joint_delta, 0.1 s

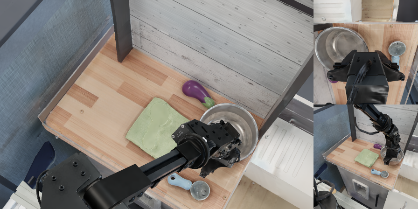R joints -16 15 28 5 38 70, 313 -85 53, 16 0 -99, -99 -2 -16, 36. Camera 80 -108 778, 33 21 -92, 54 -84 0

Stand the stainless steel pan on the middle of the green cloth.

R502507510505488495496
